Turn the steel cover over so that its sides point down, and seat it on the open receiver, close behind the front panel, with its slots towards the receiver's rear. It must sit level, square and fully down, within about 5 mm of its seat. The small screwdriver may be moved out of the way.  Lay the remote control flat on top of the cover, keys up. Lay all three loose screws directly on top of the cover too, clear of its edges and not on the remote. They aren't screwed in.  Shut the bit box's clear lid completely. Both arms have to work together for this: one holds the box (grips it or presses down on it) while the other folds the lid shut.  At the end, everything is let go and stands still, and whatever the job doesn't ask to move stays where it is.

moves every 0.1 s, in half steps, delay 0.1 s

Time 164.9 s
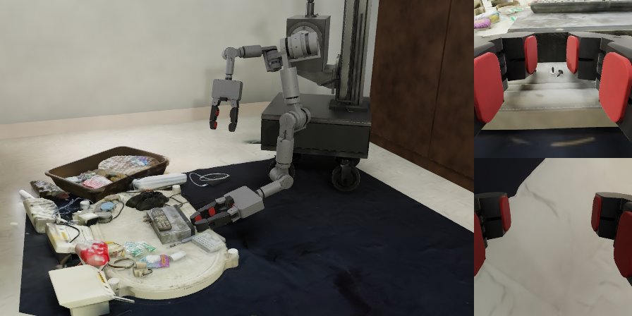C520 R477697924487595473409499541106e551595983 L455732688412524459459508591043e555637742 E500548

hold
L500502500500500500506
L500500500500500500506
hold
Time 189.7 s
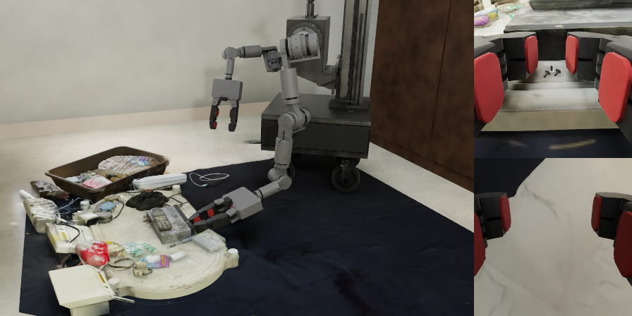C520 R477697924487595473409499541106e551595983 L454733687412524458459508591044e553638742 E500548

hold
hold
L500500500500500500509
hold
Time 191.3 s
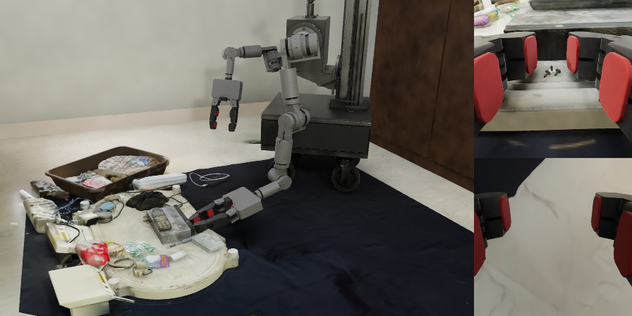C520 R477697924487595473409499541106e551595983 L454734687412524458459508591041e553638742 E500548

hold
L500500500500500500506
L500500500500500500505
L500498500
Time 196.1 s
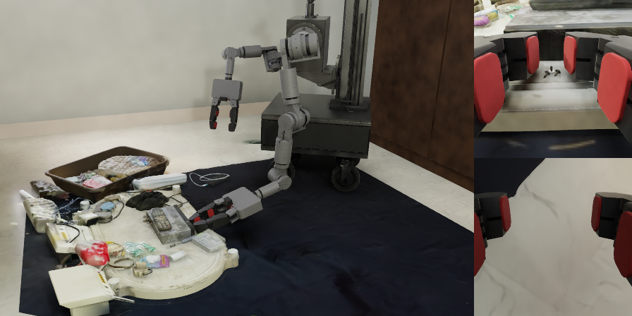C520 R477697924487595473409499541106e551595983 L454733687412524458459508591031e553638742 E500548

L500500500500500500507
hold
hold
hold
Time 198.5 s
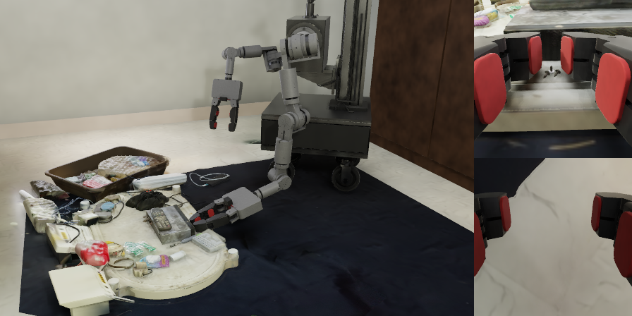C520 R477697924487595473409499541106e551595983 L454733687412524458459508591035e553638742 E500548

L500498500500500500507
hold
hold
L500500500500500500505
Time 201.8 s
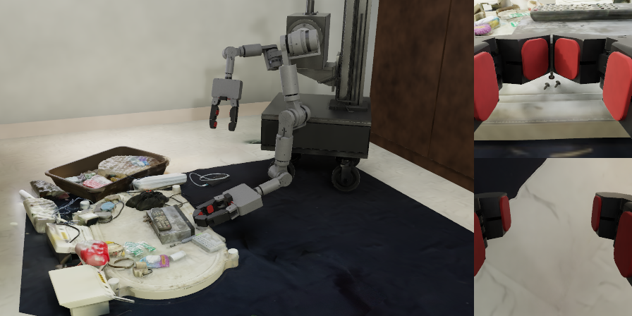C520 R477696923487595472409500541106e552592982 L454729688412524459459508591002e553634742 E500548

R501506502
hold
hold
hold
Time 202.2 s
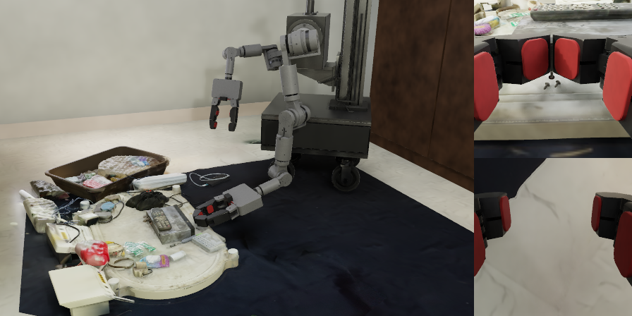C520 R477697923487595472409500541106e552592982 L454729688412524459459508591002e553633742 E500548

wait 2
L500488500
L500474500
L500470500
L498472499
L495472495
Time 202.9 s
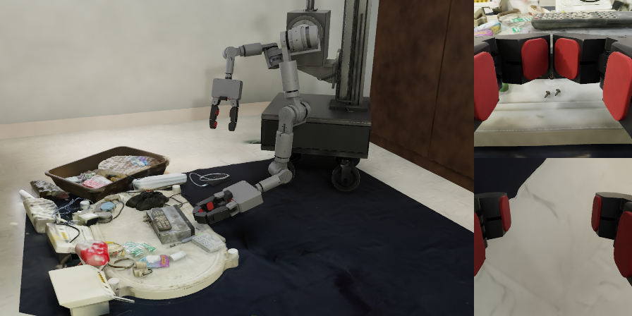C520 R477696923487595472409500541106e552589981 L454724688412524459459508591002e553629742 E500548

R500506500 L495478495
R500508500 L489488490
R500512500 L481492484
R500510500 L479492483
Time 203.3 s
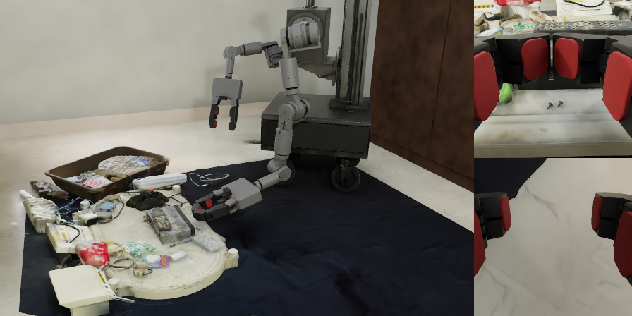C520 R477696923487595472409500541106e552588981 L452721685412524459459508591002e553626741 E500548

R500506500 L484494488
L484498486502500499500
L481500484
L483500484502498499500
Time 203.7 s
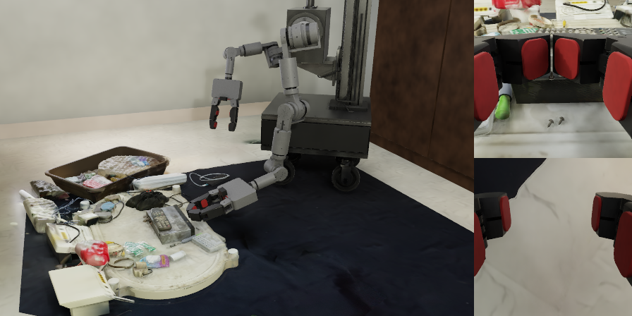C520 R477697923487595472409500541106e552588980 L448721683412524459460508591002e551626738 E500548

L481498484
L484498488
L489500488
L489502490502500501500
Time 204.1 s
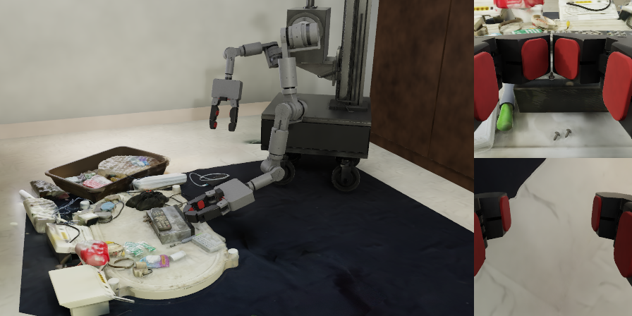C520 R477697923487595472409500541106e552588980 L445721679413525458459507591002e549625737 E500548

L487502491
L487502491
L490502492
L492500494
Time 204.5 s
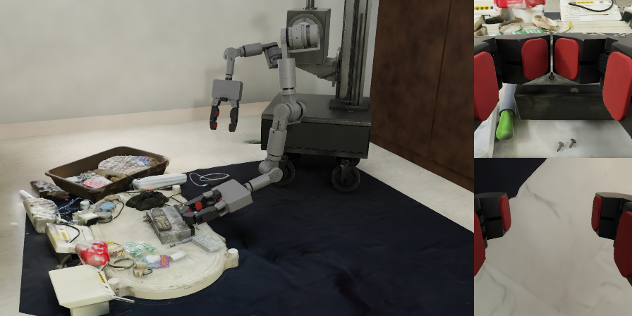C520 R477698923487595472409500541106e552589980 L442721678412525458459506591002e547626737 E500548

L492502494
L492502494
L492502494
L497502495
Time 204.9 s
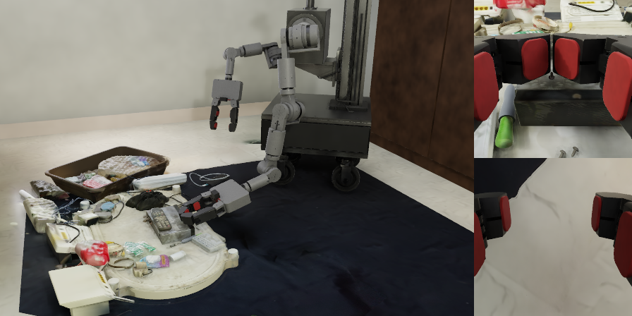C520 R477697923487595472409500541106e552589981 L441721676413525458459506591002e546626736 E500548

L495504497
L495504497
L493502498
L495504497
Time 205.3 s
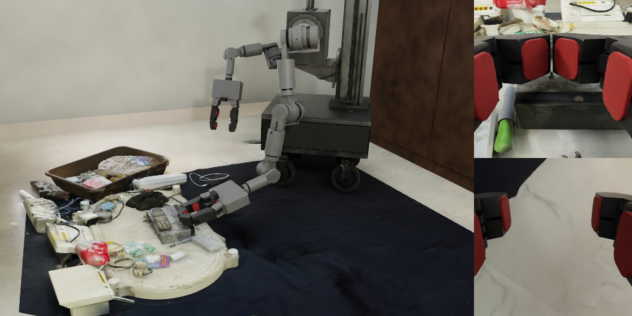C520 R477698923487595472409500541106e552590981 L440721676413525458459506591002e546626736 E500548

L495504497
L493504498
L495502497
L495504497
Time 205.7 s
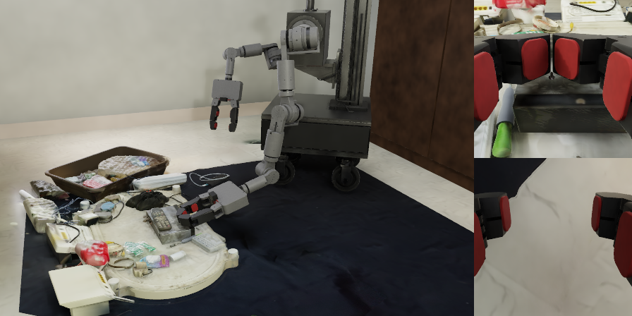C520 R477698923487595473409500541106e552591981 L438722675412525459459506591002e545627735 E500548

L495506497
L495506497
L498506499
hold
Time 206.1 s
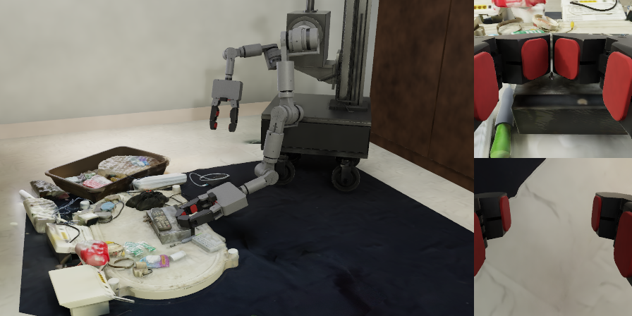C520 R477698923487595473409500541106e552591981 L438723675412525458459506591002e545628735 E500548

hold
hold
L500500500500500500538
L500500500500500500538
L500500500500500500507
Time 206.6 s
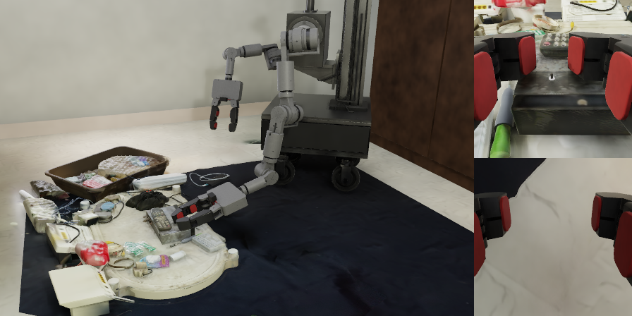C520 R477698923487595473409500541106e552591981 L438723675412525458459506591043e545628735 E500548

hold
hold
L500498500
L509492504500500500540
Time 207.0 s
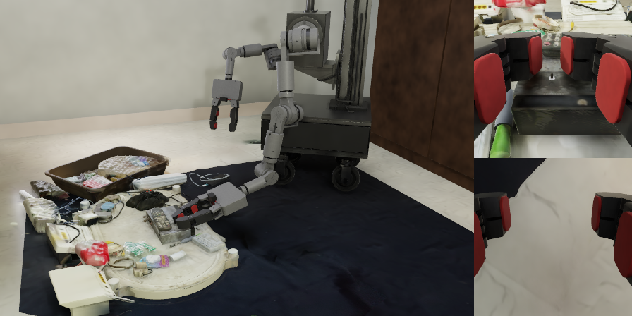C520 R477698923487595473409500541106e552591981 L438723675412525458459506591044e545627735 E500548

L518486506500500500540
L520480505500500500540
L514488505501500498526e507480502
L515488502495502497507
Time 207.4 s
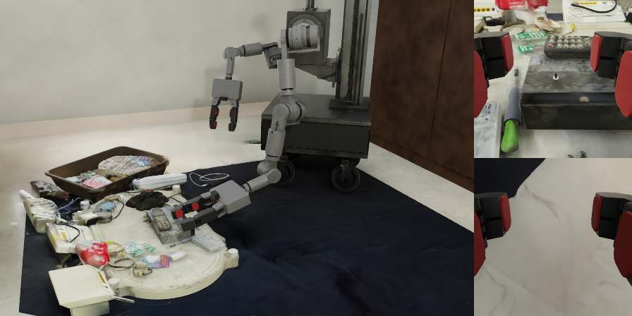C520 R477696924487595473409500541106e552589981 L441720675413525458459506591106e546625736 E500548

R500506500 L523490502488502495500
R500508500 L525488502488504493500
R500504500 L525486502488504495500
R500506500 L519492501492502494500
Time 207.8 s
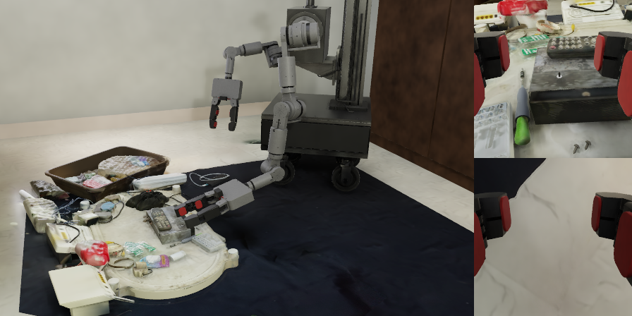C520 R476696923487595472409499541106e553587980 L447718675412524458461516591106e546624738 E500548

R500506500 L519492503492502494500e507488504
Re500492494 L515486509489504497500e511490501
L524490514486506495500e518494506
L523490510488506495500e508498516
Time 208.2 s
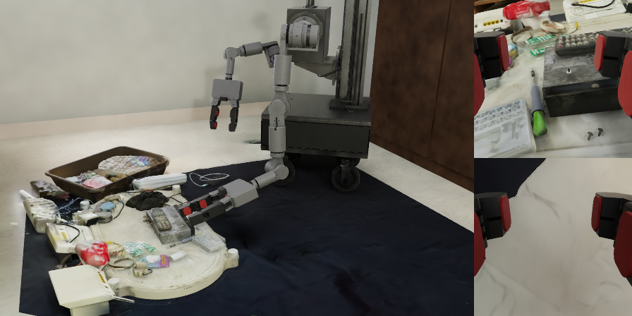C520 R477697923487595473409500541106e553587980 L451716675413525458464524590106e541623744 E500548

L521492503490504494500e509500520
L518492497491502496500e519500516
L518496497491502496500e527500507
L518498499491502496500e528498505
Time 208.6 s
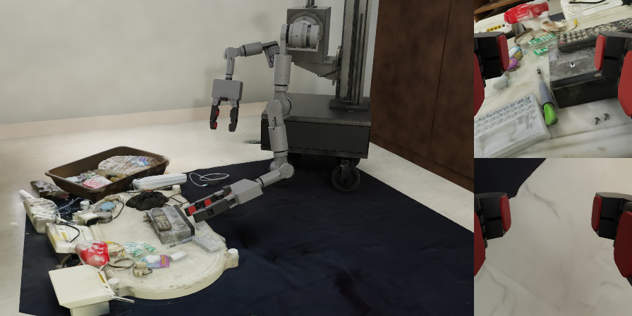C520 R477697923487595473409500541106e553587980 L454715676412525459467531589106e540623746 E500548

L516496500493502496500e528498503
L515496500493502498500e525496502
L512498499493502498500e531496498
L513498501e525494500
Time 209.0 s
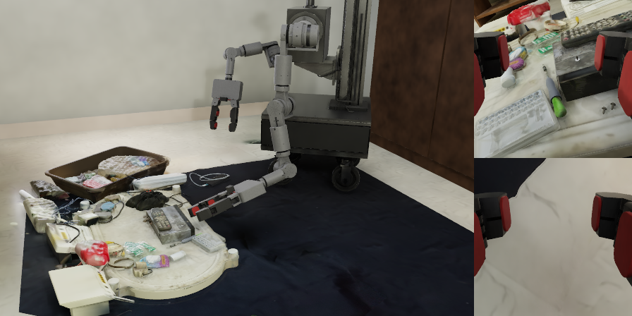C520 R477698923487595473409500541106e553587980 L457715676412525459469536588106e541624747 E500548

L512498499495500497500e523494500
L504498501e524494498
L502500501496502499500e530494494
L504504501495502497500e536496488
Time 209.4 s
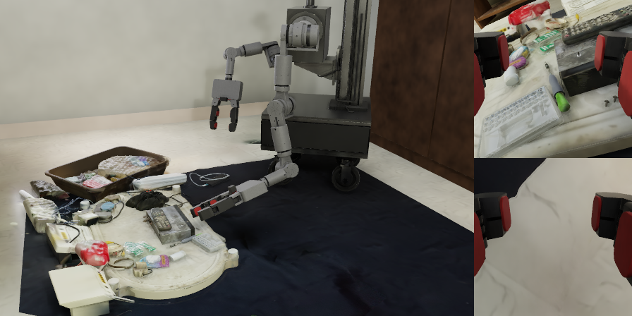C520 R477697923487595473409500541106e553587980 L459714676412525459470539587106e541624747 E500548

L508504500495502497500e533494491
L505504503495502497500e537496490
L505502503493502498500e535496491
L507504502493502498500e539496490
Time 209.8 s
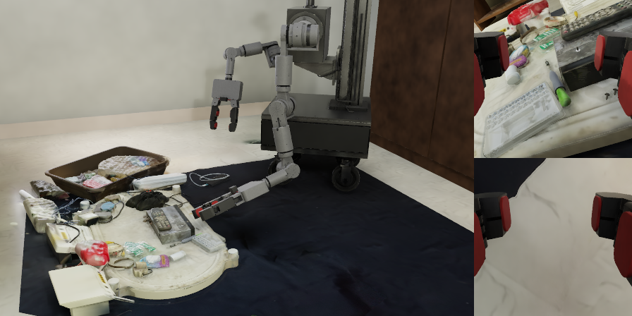C520 R477697923487595473409500541106e553587980 L461716676412525459472544586106e543624746 E500548

L507504502495502497500e537496492
L506504500495502497500e533496493
L504504501493502498500e538498494
L503504503493502498500e536498497
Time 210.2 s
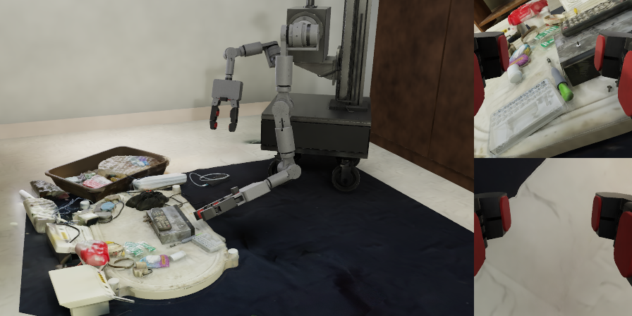C520 R477698923487595473409500541106e553587980 L462717676412525459474548584106e547624744 E500548

L505504503495502497500e531498498
L504502501e523500500
Le518502504
Le510502508
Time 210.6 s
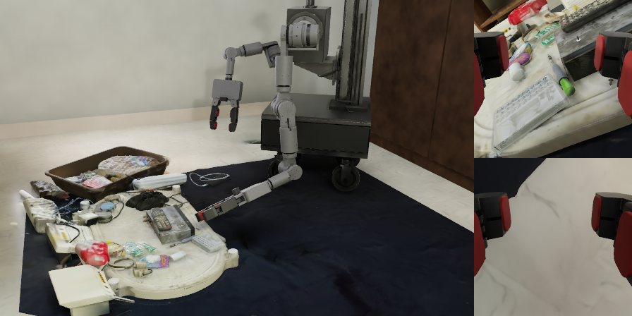C520 R477698923487595473409500541106e553587980 L464718676413525458475550583106e550624742 E500548

Le506504509
Le504504509
Le504504509
Le504504509
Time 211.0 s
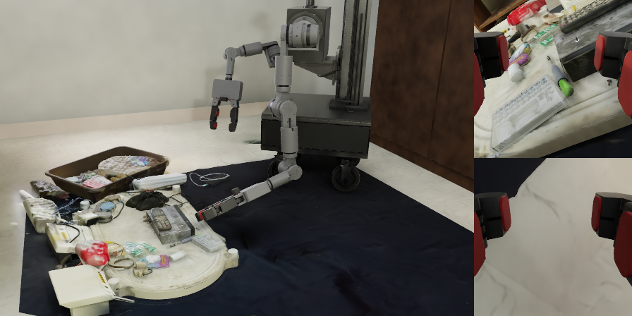C520 R477698923487595473409500541106e553587980 L463718677413525459475550583106e551623742 E500548

Le503504510
Le503504510
Le503504510
Le503504510
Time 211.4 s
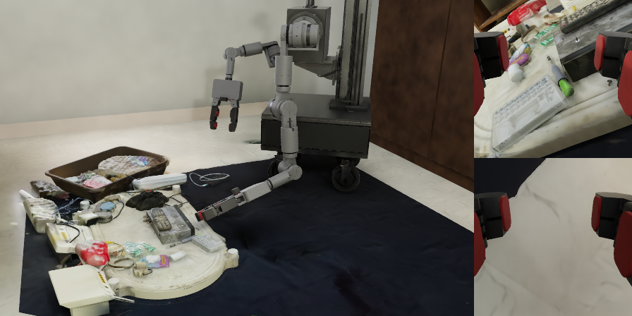C520 R477698923487595473409500541106e553587980 L463718677413525459475550583106e551624742 E500548

Le503504510
L498504499
L495508497
L497510495
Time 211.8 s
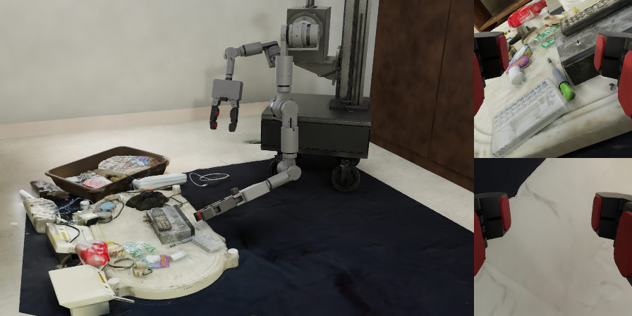C520 R477698923487595473409500541106e553588980 L461717676412524459475550583106e553624743 E500548

L498512494
L498510494
L497508497e510508497
L497506497
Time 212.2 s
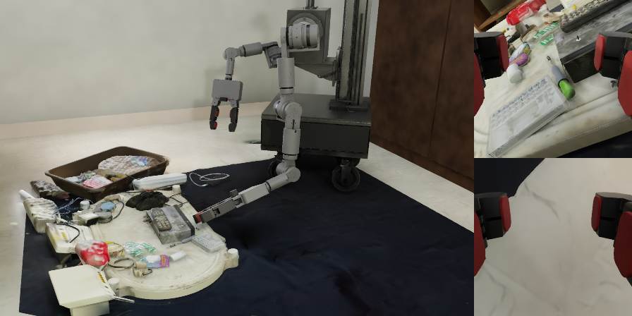C520 R477698924487595473409499541106e552588981 L461719675412525459475550583106e557626743 E500548

L499506496
L499506496
L499508498
L499510498
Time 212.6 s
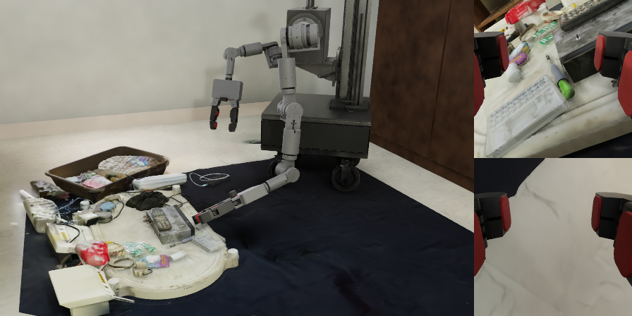C520 R477698924487595473409500541106e552588981 L460720675412525459475550583106e558626743 E500548

L499510496
L497506497
L499508496
L501508498
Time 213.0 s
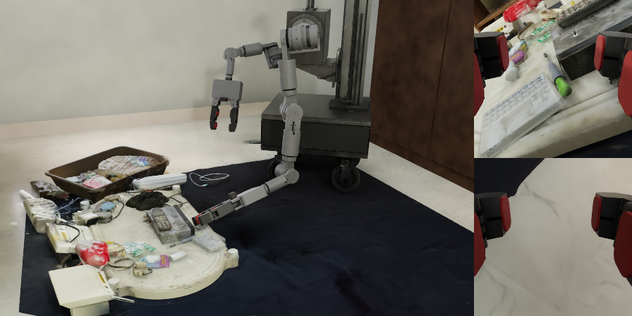C520 R477698924487595473409499541106e552589981 L460722675413525459475550583106e558628742 E500548

L499508498
L498506499
L499506498
L501504498
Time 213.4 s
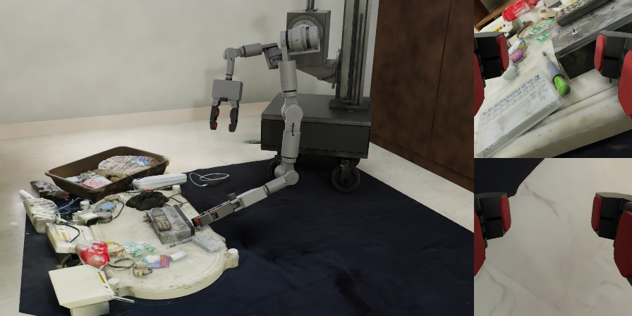C520 R477698924487595473409499541106e552590981 L460723675413526459475550583106e558629742 E500548

L503502497
hold
hold
hold
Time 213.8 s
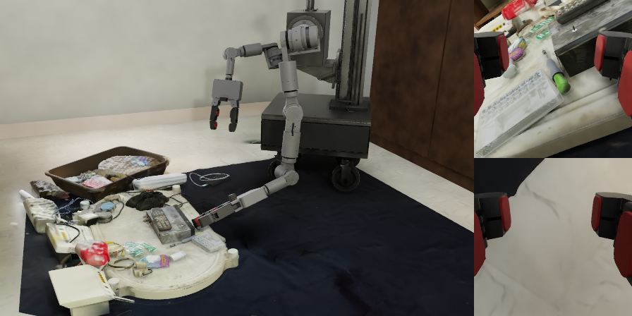C520 R477698924487595473409499541106e552590981 L460724675413526459475550583106e559629741 E500548

hold
hold
hold
hold
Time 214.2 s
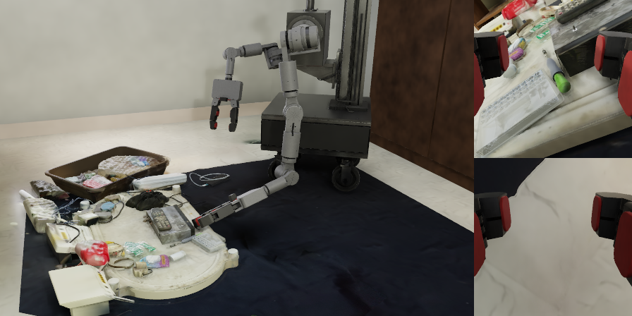C520 R477698924487595473409499541106e552590982 L460724675413526459475550583106e559629741 E500548

L500504500
L500508500
L501510498
L500510500e501506496
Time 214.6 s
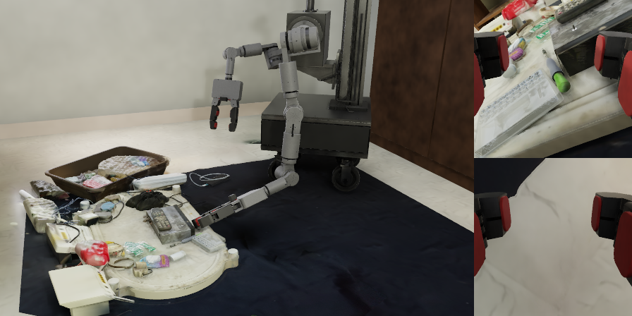C520 R477698924487595473409499541106e552590982 L460725675413525459475550583106e559630741 E500548

L499506504e499500498
L500504506
L498504507
L496504509502500499500
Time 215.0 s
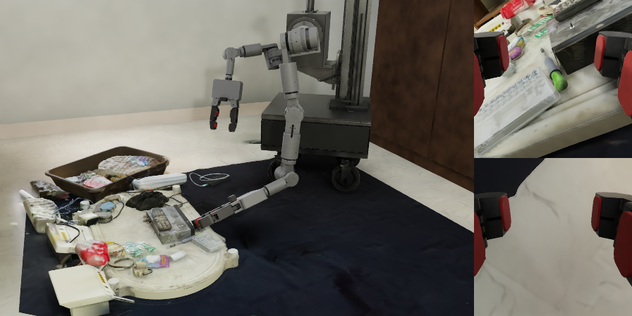C520 R477698924487595473409499541106e552591982 L460725675413526459475550583106e559630741 E500548

L496508509504498501500
L496508509507498502500
L496510509507498504500
L496510509507498504500
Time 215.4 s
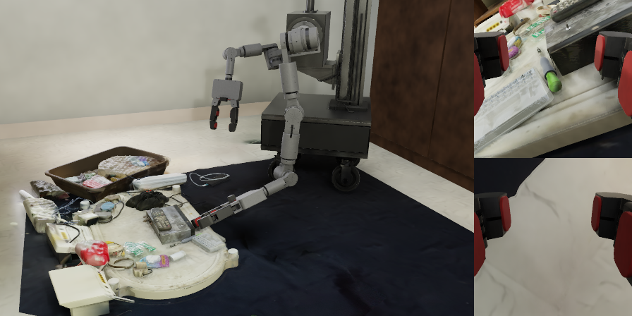C520 R477697924487595473409499541106e552591982 L459726677413525458473546584106e559631741 E500548

L497510511509498504500e499506502
L495508514509498504500
L495508514507498502500
L495506514
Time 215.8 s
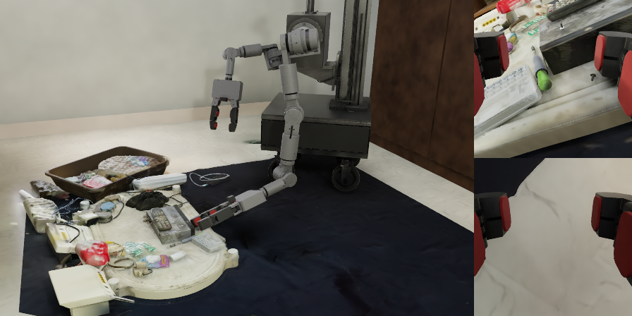C520 R477698924487595473409499541106e552592982 L458728679413526458471541587106e558632742 E500548

L494504516
L492502517
L492502517
L494502516
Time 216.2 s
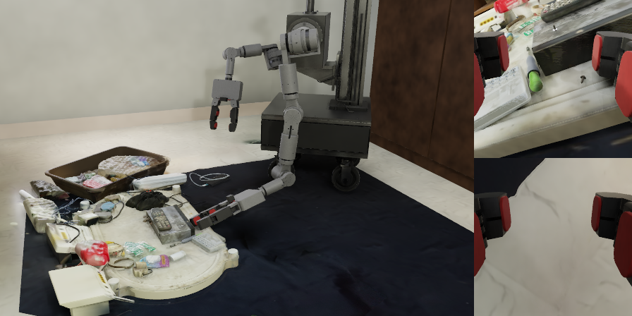C520 R477698924487595473409499541106e552592982 L457728682413525458470540587106e558632744 E500548

L493502514
L493502512
L496494507
L501486502
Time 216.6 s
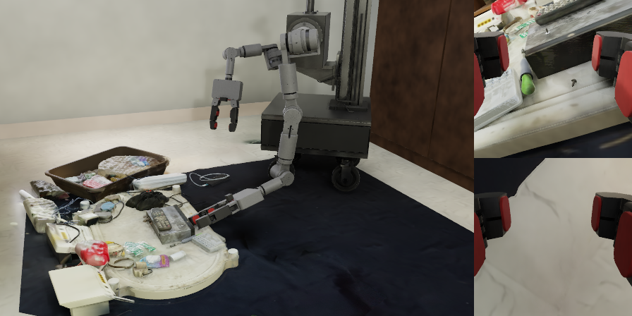C520 R477697924487595473409499541106e552591982 L456728684413526458471540587106e560632746 E500548

L506482498507498504500e523488492
L510482497516496506500e581490493
L511494510516496506500e560490491
L515506511514496505500e511492495
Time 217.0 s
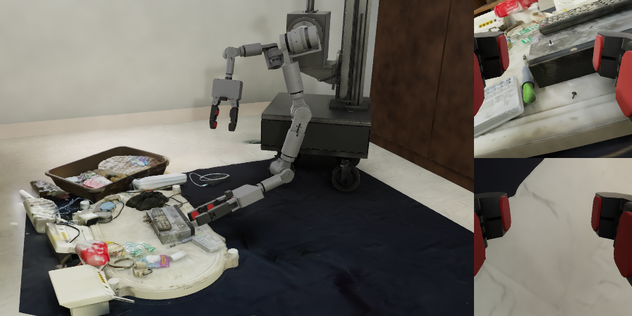C520 R477697924487595473409499541106e552591982 L457724684413525458467532589106e569631746 E500548

L508502508514496505500
L505500511512498505500
L507502511509498504500e494494500
L504502509509498504500e496494501
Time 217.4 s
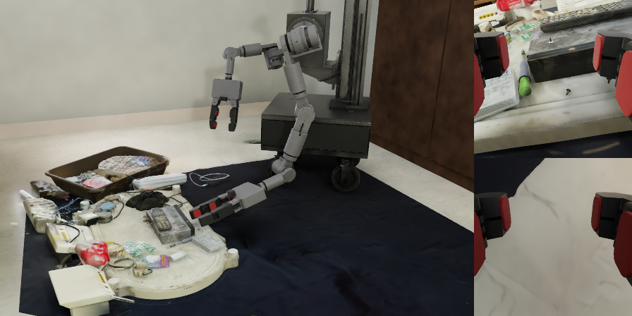C520 R476697924487595473409499541106e552591982 L459724685413525458464524590106e572630746 E500548

L504504509509498504500e496494499
L504502509509498504500e496494499
L503502510509498504500
L503502510507498502500e495494497
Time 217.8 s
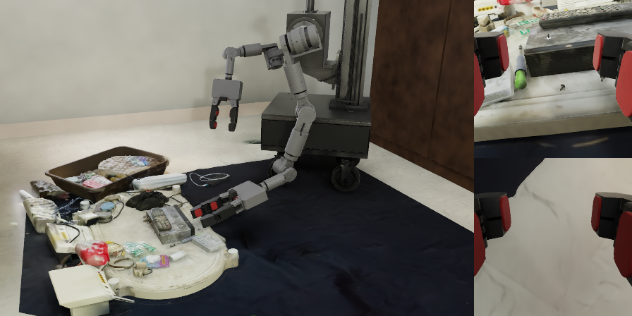C520 R476697924487595473409499541106e552591982 L460724686413525458462517591106e574630747 E500548

L503502510507498502500
L504502507509498504500e496494499
L504502509509498504500e496494499
L504502509509498504500e496494501
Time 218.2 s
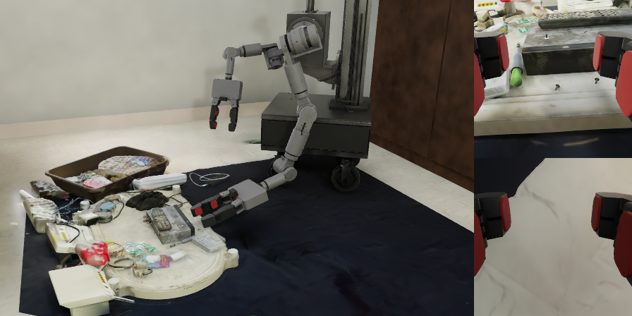C520 R477697924487595473409499541106e552591982 L460724688413525458460511591106e575630747 E500548

L504502509509496504500e496494501
L503502510507498502500e496494499
L503502505e493494498
L501502504e491496496
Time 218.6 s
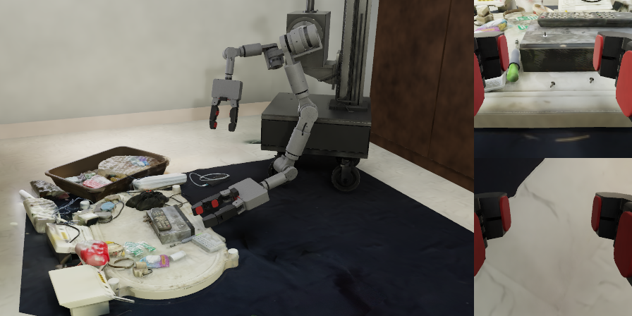C520 R477697924487595473409499541106e552591982 L461724689413525458458506591106e576630748 E500548

L499502504e487496497
L499502504e487496497
L499502504e487496497
Le487496497
